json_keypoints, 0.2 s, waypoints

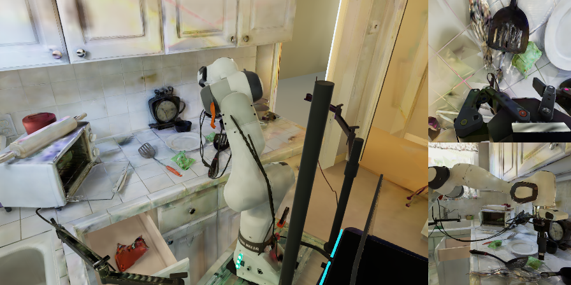R 502 -487 90, 1 1 -100, 82 58 2, 83. Camera -324 661 721, 54 -70 -47, -79 -61 0
{"arm": {"points": [500.6, -489.1, 209.9, 459.8, -516.9, 89.0, 543.6, -457.8, 90.7]}}

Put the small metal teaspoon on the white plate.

{"arm": {"points": [488.6, -519.4, 205.7, 442.4, -541.8, 85.7, 534.2, -496.7, 85.6]}}
